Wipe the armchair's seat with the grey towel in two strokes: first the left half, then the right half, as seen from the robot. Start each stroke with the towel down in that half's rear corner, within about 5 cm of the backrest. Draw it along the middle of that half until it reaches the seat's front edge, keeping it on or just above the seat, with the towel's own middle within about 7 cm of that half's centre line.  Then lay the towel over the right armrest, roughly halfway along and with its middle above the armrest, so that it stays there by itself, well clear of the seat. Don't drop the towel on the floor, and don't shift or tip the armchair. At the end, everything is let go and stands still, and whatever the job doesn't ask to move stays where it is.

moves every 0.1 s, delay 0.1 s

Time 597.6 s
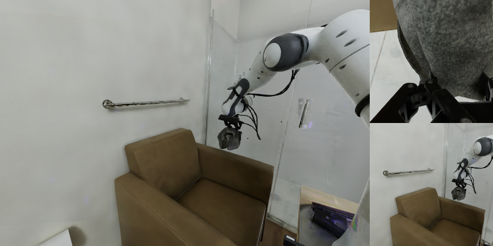C512 R593569495525590537427492568050e588467362

R468547547498500504490
R466548537497500507490
R465544531496500510490
R466538527495500513490
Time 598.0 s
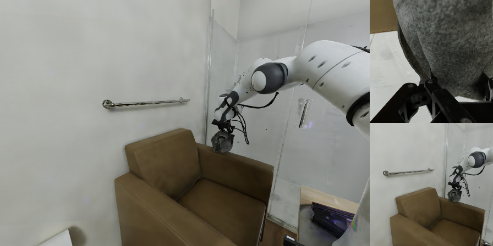C512 R584581507523590537427491567050e586483372

R466533524494499514490
R470538518493498515490
R473542514493498515490
R484541505492498512490
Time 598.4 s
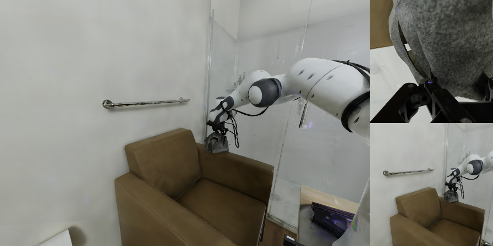C512 R573587514513592537428483567050e587496378

R494538496491499509490
R507525489493498506490
R517520479492498503490
R527521470491499500490
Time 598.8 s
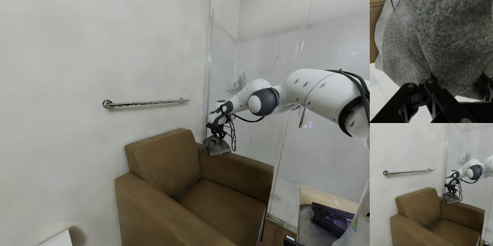C512 R572594516508594534429482568050e589503380

R535522462489500498490
R541523455488501496490
R541522450487500495490
R538520448487500495490
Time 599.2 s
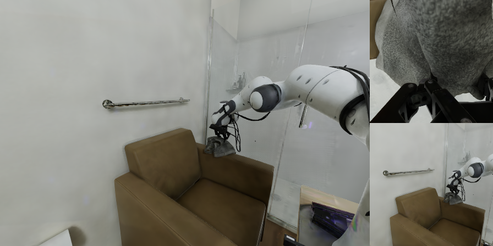C512 R580596512512595530429487569050e591499379

R539517447487500494490
R530514456489500496490
R519511464491500498490
R509508471493499499490
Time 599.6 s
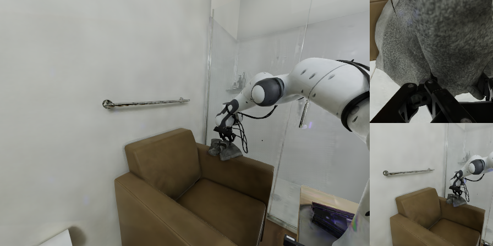C512 R590599504517595525429495570050e591494378

R504507476494499500490
R502507478494499501490
R502506480495499501490
R501505483495500501490
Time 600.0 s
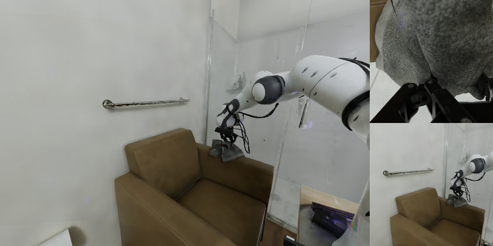C512 R591599502518596523428497570050e591492377

R500505486496501501490
R499505488497501501490
R498505490497501502490
R498505492497501502490
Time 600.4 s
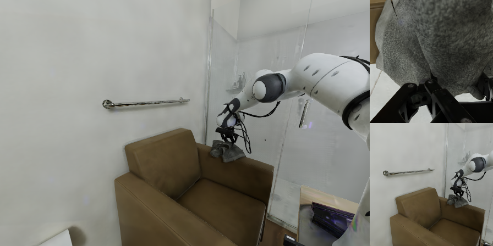C512 R592599500518596521428498569050e591490377

R498505493498501502490
R497505493498501502490
R497505493498501502490
R497505494
R497505494
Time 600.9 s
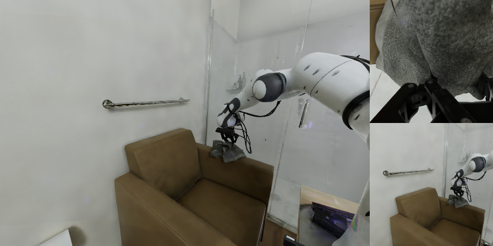C512 R592599499518596521428499569050e591490377

R497505494
R497505494
R497505494
R497505494498501502538
R497505495498501502538
R497505495498501502538
R497504496498501502529
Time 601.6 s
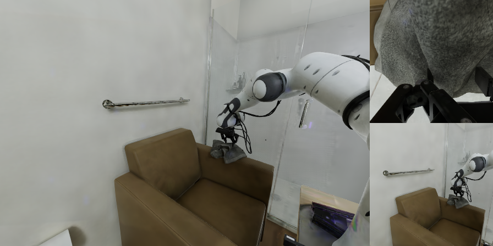C512 R592600498518596520428499569062e591489377

R497501499499501501521
R497497503500500501512
R497496504
R499496505
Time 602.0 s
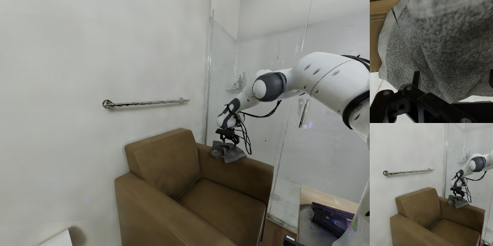C512 R591602497518597518429500570088e591489377

R500496505
R501497504
R501498503
R502500502
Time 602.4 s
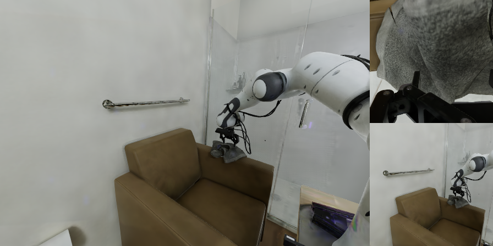C512 R591601497517597519429499570088e591489377

R502501502
R501501501
R499490499
R496479498
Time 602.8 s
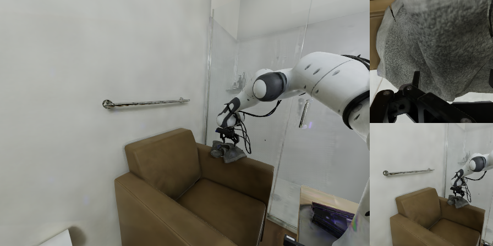C512 R591600498517597519429499570088e591489377

R493460494
R490444491
R489434487
R489431482
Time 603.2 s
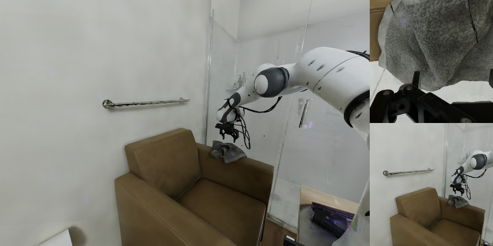C512 R590590499517597520429498570088e591484375

R491441481
R495452481
R500473484
R503489487
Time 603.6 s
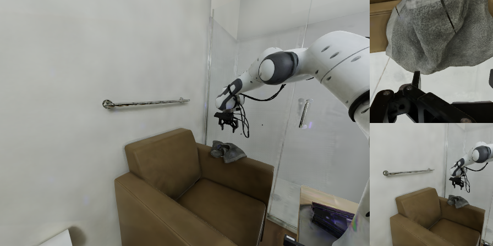C512 R585571496515597519429497570088e591475369

R505500490
R506503492500500497500
R505503494500500497500
R505501496501500497500
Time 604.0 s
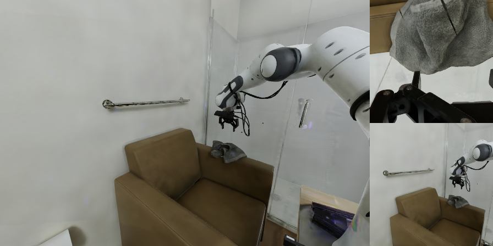C512 R585569494515597518429498570088e591472368

R503499497
R502498498
R501498500
hold
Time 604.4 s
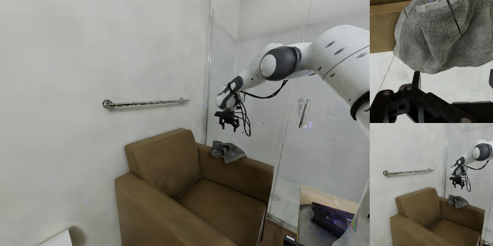C512 R586569493517597518428500570088e590472367

hold
hold
hold
hold
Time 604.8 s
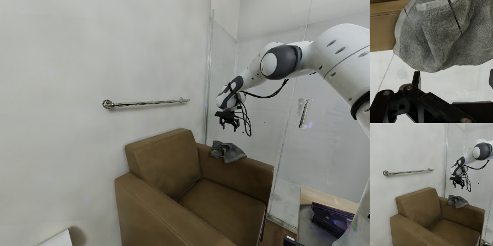C512 R587569493517597519428499570088e590471367

hold
hold
hold
hold
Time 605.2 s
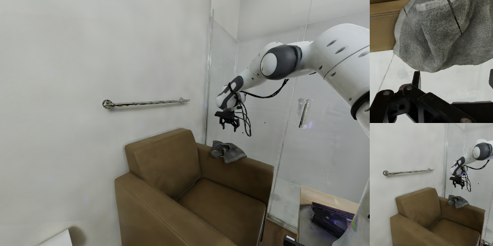C512 R587569493517597519429499570088e590471367

hold
hold
hold
hold
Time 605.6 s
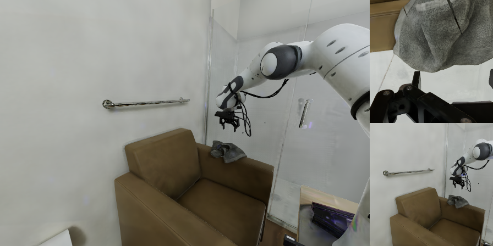C512 R587569493517597519429499570088e590471367

hold
hold
hold
hold
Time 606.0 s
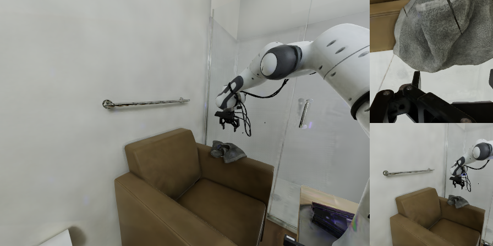C512 R587569493517597519429499570088e590471367

hold
hold
hold
hold
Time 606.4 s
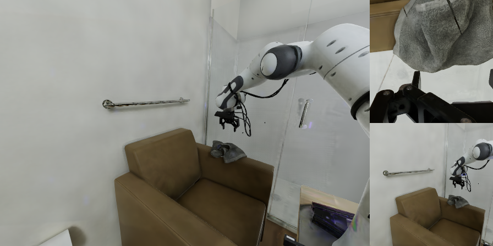C512 R587569493517597519429499570088e590471367

done
